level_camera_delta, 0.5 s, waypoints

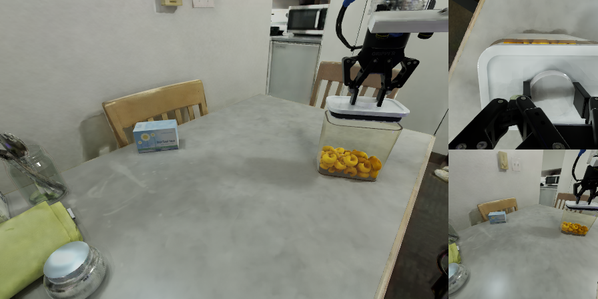R 327 177 490, 0 100 -1, -97 0 26, 49. Camera 376, -1 53 85, 100 2 0

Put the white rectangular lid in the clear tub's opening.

R502502495502501500478
